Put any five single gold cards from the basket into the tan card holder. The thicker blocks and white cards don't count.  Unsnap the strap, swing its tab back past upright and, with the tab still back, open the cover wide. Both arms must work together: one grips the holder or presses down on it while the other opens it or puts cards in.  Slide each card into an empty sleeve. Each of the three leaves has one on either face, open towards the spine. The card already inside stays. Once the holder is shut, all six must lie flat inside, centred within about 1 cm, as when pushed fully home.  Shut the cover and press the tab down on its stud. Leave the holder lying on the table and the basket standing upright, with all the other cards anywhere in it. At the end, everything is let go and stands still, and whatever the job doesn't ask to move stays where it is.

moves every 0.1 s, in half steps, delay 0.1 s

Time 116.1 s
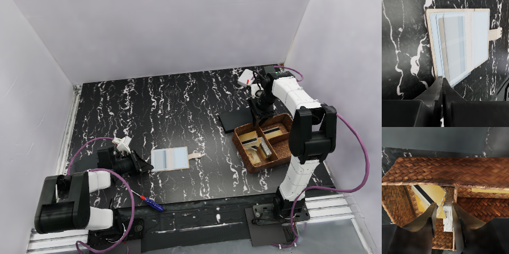C557 R564699386485598511594511531022 L454718346562554556567425498000

R490502497 L493520489491498505500
R490502495 L493518489491498505500
R490500495 L493518489491498505500
R490500495 L493518489491498505500
R492498495 L493518489491496505500
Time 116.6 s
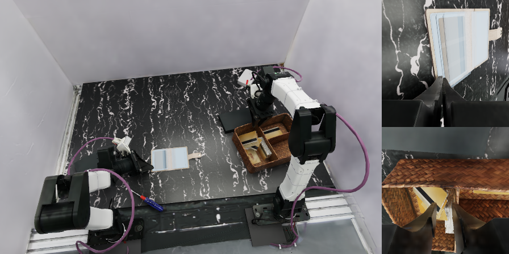C557 R564699386485598511595511531022 L454718346562554556567425498000

R496496500 L493518489491498505500
L493518489491498505500
L493518489491498505500
L493518489491496505500
R502502498 L493518489491498505500
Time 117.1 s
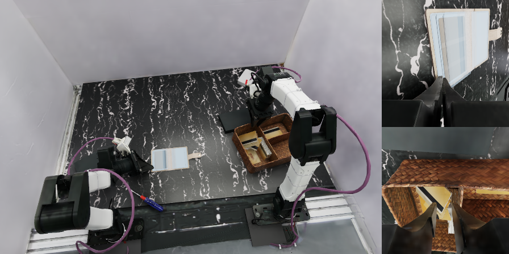C557 R563699385485598513595510530022 L454718346562554556567425498000

R504502498 L493518489491498505500
L493518489491498505500
L493518489491496505500
L493518489491498505500
R501502494500484500540 L493518489491498505500
R501502490502468500540 L493518489491498505500
R500502486506454501530 L493518489491498505500
R498500484508444503500 L493518489491496505500
R494496483510440505500 L493518489491496505500
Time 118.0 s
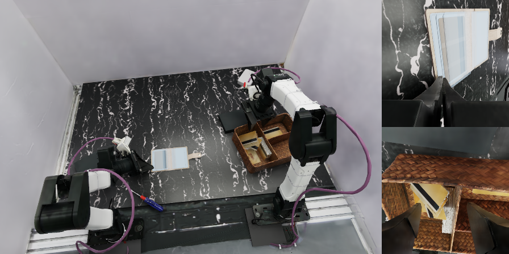C557 R564700384485598511591509541062 L454718346562554556567425498000

R489494487509438507500 L493518489491498505500
R487496487509436509500 L493518489491498505500
R487498487509436509500 L493518489491496505500
R488500485507436509500 L493518489491496505500
R488498485507436509500 L493518489491498507500
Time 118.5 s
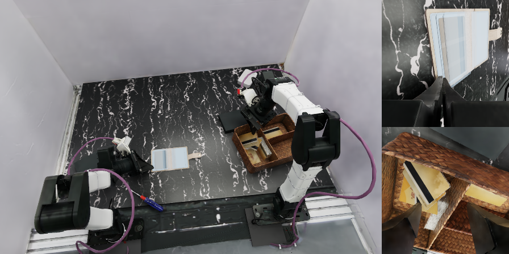C557 R564699380481598510573507568062 L454718346562554556567425498000

R486498484507434509500 L493518489491498505500
R486500480507434509500 L493518489491496505500
R485502476505434509500 L493518489491496505500
R485504472505436509500 L493518489491498505500
R483510476503436508500 L493518489491498505500
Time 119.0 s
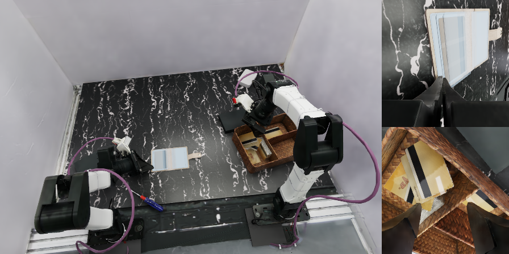C557 R564700378476597508542503591062 L454718346562554556567425498000

R480518478501438508500 L493518489491498505500
R478520483501448510500 L493518489491496505500
R477522485499460510500 L493518489491498505500
R475528485495468510500 L493518489491498505500
R471532485493472511500 L493518489491498505500
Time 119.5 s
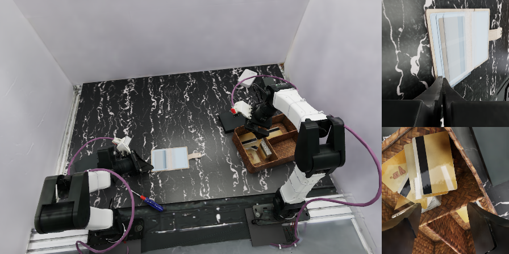C557 R565701377475597506519498598062 L454718346562554556567425498000

R470538485493474511500 L493518489491498505500
R468542484491474511500 L493518489491496505500
R468540484491478511500 L493518489491496505500
R468540482487482511500 L493518489491498505500
R468540482487486513500 L493520489491498505500
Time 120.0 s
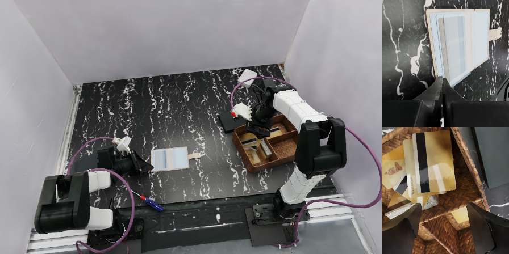C557 R565701377476597507510495599062 L454718346562554556567425498000

R468540482487488513500 L493518489491498505500
R468538482487488513500 L493518489491498505500
R468538482485488512500 L493518489491498505500
R466538482485488512500 L493518489491496505500
R466538482485490512500 L493518489491498505500
R466538482485490512500 L493518489491498505500
R466538482484490514500 L493518489491498505500
R468538482484490514500 L493518489491496505500
R466538482484490514500 L493518489491498505500
R466538482484490514500 L493518489491498505500
R500500500500500500500 L493518489491498505500
L493520489491498505500
L493518489491498505500
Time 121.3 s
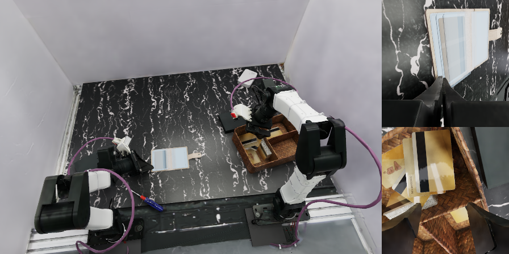C557 R565701378476597508509494599062 L454718346562554556567425498000

L493518489491498505500
R498502498 L493520489491498505500
R498502498 L493518489491498505500
R498502498 L493518489491498505500
R498502498 L493518489491498505500
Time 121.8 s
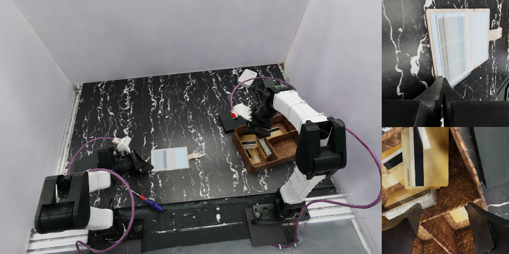C557 R565701378476597508509494599062 L454718346562554556567425498000

R489498493 L493518489491496505500
R481494488 L493518489491496505500
R473496485496502500500 L493520489491496505500
R474498483492506497500 L493518489491498505500
R480500482492510497500 L493518489491498505500
R488500485490512495500 L493518489491496505500
R492502485490512495500 L493518489491496505500
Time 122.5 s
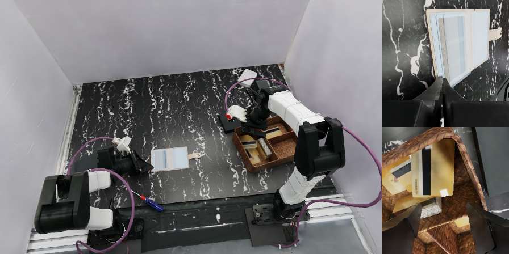C557 R560701376477597507509495600062 L454718346562554556567425498000

R491504487491512493500 L493518489491498505500
R491504489491512493500 L493518489491498505500
R495504491490510495500 L493518489491498505500
R500502496492508495500 L493518489491496505500
R504502498494506495500 L493518489491498505500
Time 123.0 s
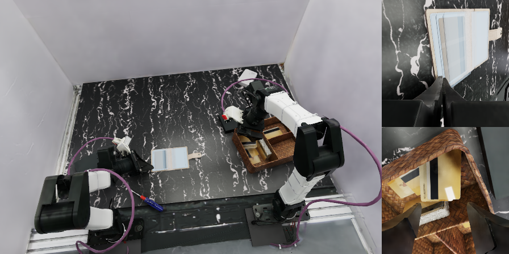C557 R557701374479598505512498599062 L454718346562554556567425498000

R504502500494506495500 L493520489491498505500
R504502502494504497500 L493518489491498505500
R502502502494504497500 L493518489491498505500
L493518489491498505500
R502498502 L493518489491498505500
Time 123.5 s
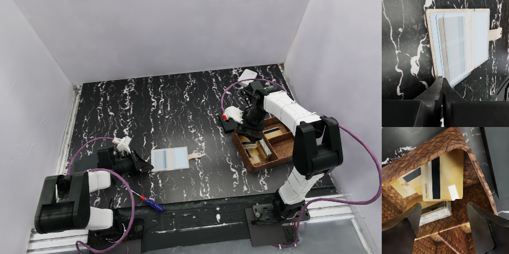C557 R558702374480598503514500599062 L454718346562554556567425498000

R502496502 L493518489491496505500
L493518489491498505500
L493518489491498505500
L493518489491498505500
L493518489491498505500
